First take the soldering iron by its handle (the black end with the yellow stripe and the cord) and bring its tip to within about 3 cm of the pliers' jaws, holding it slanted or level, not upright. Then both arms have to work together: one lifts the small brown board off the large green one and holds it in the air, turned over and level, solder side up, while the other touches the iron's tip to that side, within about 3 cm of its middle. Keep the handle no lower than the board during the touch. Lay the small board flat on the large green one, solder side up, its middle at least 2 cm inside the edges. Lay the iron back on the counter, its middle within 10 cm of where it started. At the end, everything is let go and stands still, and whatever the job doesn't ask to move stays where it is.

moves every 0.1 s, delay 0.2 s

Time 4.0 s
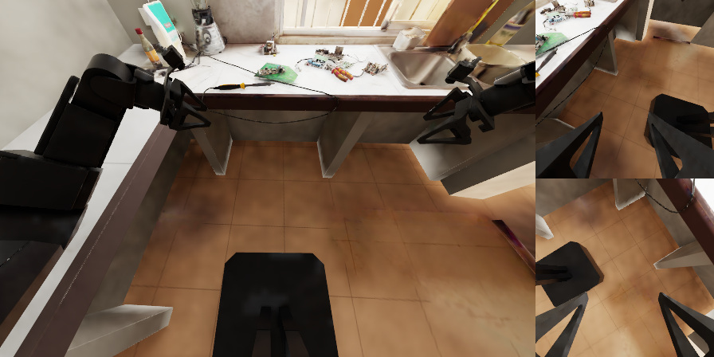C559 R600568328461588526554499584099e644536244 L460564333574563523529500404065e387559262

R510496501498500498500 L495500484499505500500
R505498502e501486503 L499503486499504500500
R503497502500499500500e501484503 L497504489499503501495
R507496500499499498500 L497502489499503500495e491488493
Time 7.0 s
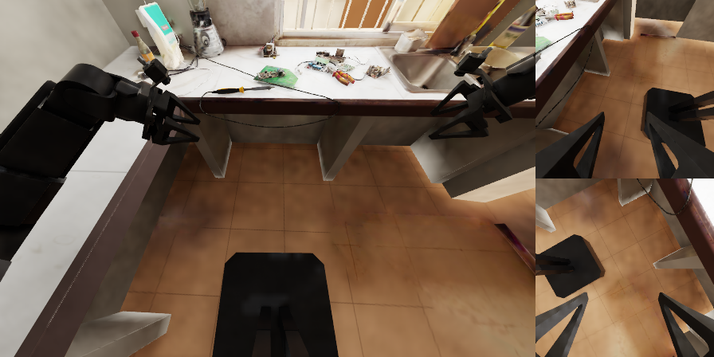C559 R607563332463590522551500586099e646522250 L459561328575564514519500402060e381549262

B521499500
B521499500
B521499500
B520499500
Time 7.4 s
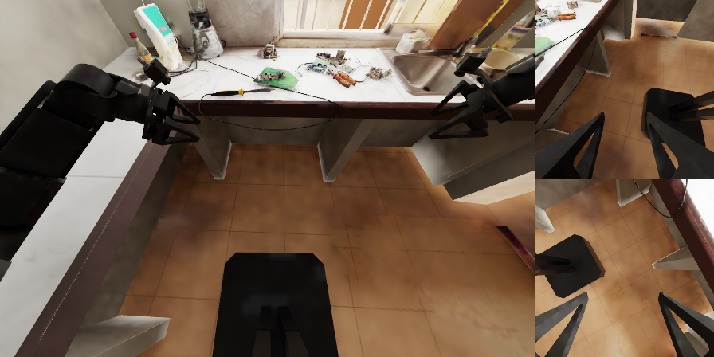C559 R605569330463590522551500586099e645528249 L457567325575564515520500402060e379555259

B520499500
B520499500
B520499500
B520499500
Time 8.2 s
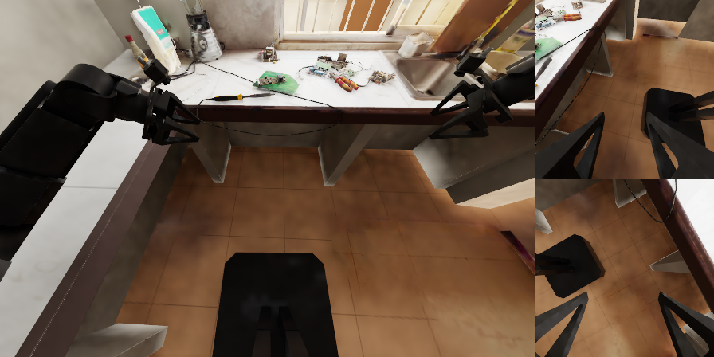C558 R604566333463590521550500587099e645526252 L456565327575564515520500402060e379552260

B520499500
B520499500
B520499500
B520499500
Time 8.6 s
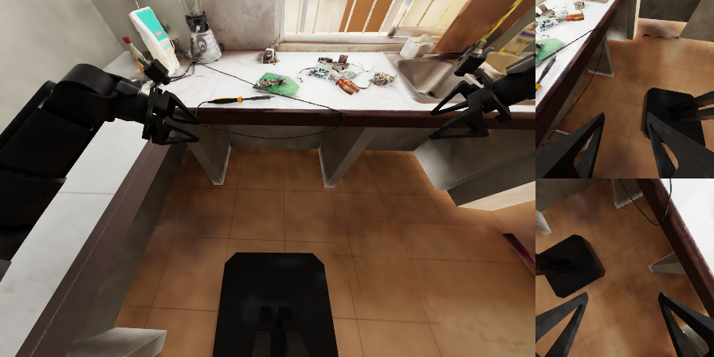C560 R604566331463590521550500587099e645525250 L456564325575564515520500402060e380552257

B520499500
B520499500
B520499500
B520499500
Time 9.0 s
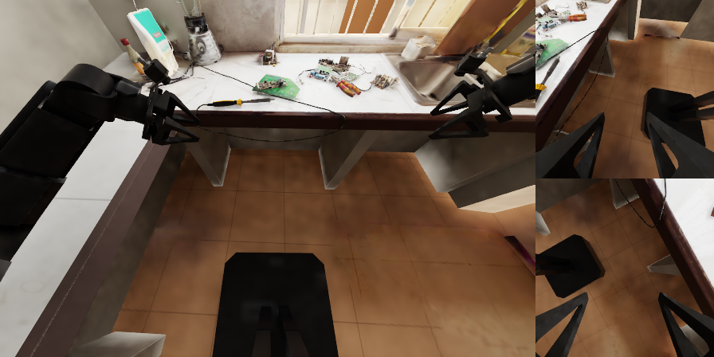C559 R606567330463590522551500586099e646526248 L458565325575564514519500402060e380552259

B521499500
B521499500
B521499500
B520499500
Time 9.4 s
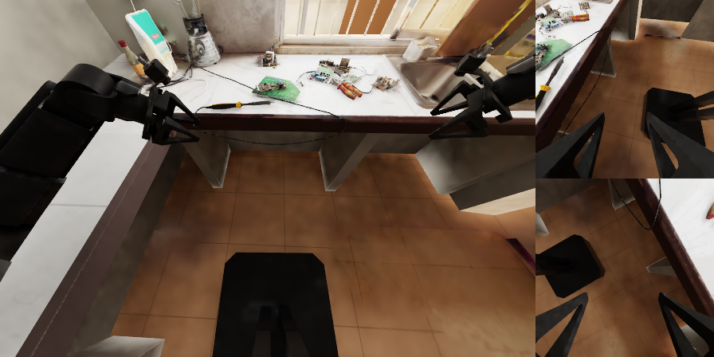C559 R604566330464590522551500586099e644525248 L456564326575564514519500402060e379552260

B520499500
B520499500
B520499500
B520499500
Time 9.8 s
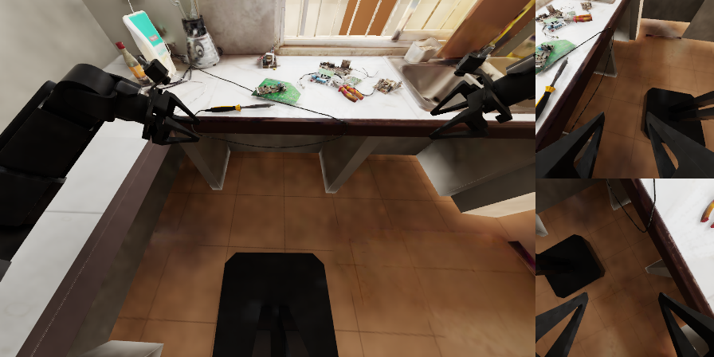C559 R603567330464590522552500586099e643526248 L455565326575564514518500402060e377553261

B520499500
B520499500
B520499500
B520499500
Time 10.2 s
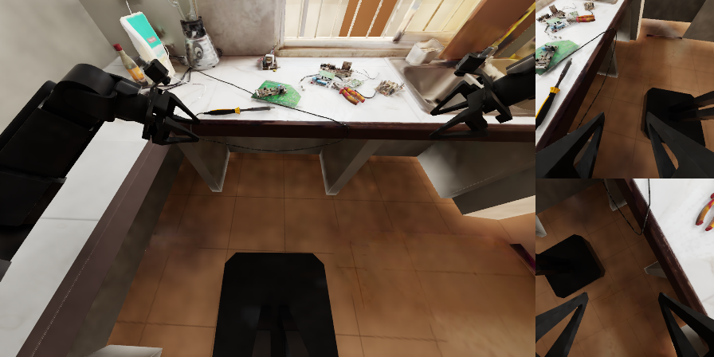C559 R605568329464590522552500586099e644527247 L457566325575564514518500402060e379554260

B520499500
B520499500
B520499500
B520499500
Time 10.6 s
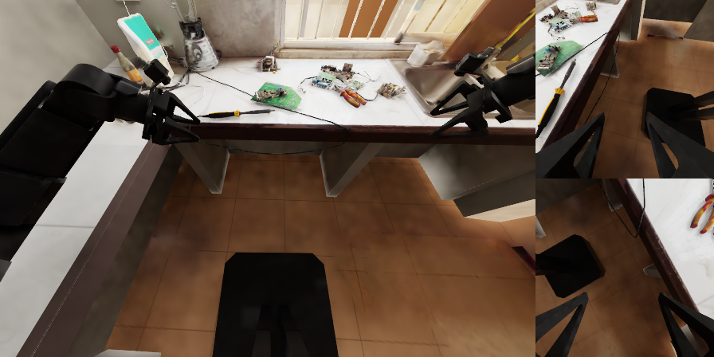C559 R606567330463590521550500587099e647526248 L459565324575564515520500402060e382553256

B521499500
B521498500
B521498500
B520498500
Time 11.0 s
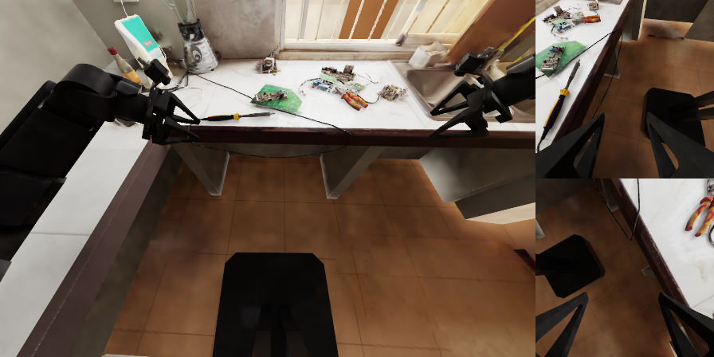C559 R608565329463590522551500586099e648524248 L460563325575564514519500402060e382551258

B520499500
B520499500
B520499500
B520499500
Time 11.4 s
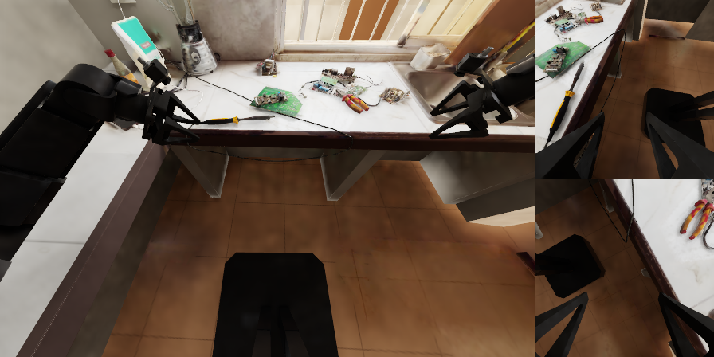C559 R602565333463590522551500586099e642525251 L454564328575564515519500402060e377551261

B520499500
B520499500
B520499500
B520499500
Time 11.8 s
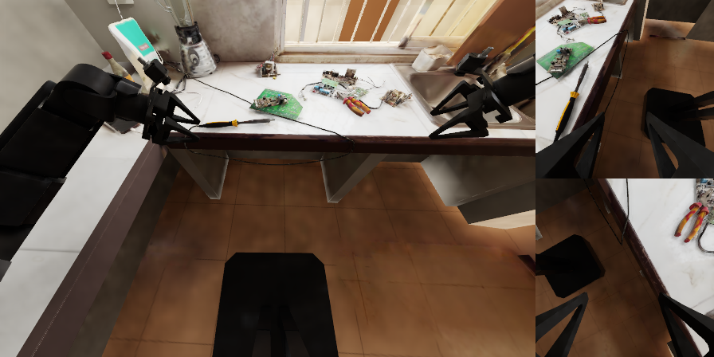C559 R602567329463590522551500586099e642526248 L455565324575564514519500402060e377553258

B520499500
B520499500
B520499500
B520499500
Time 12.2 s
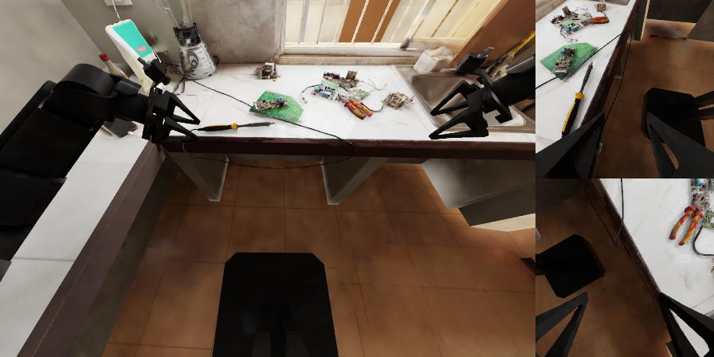C559 R603568330463591522551500586099e643527248 L455566326575564514519500402060e377554259

B520499500
B521499500
B521499500
B521499500
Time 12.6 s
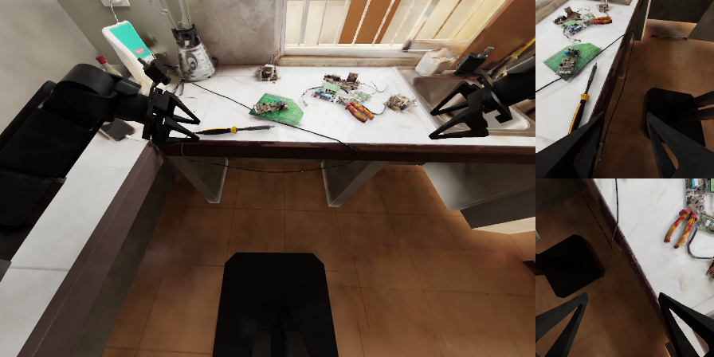C559 R603567331463591522551500586099e643526249 L456565326575564514519500402060e378553260

B520499500
B520499500
B520499500
B520499500
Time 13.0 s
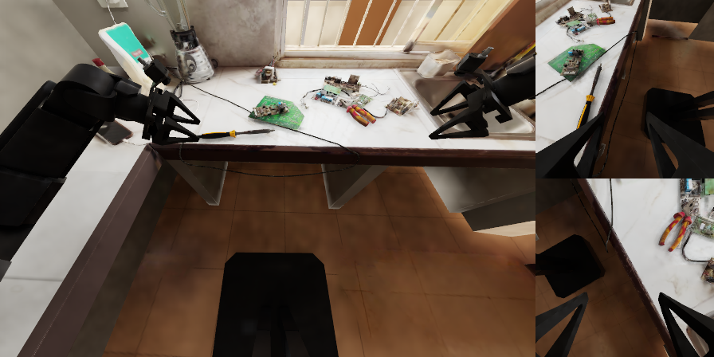C559 R600566326463591522551500586099e639525244 L452564322575564514519500402060e374552256

B520499500
B520499500
B520499500
B520499500
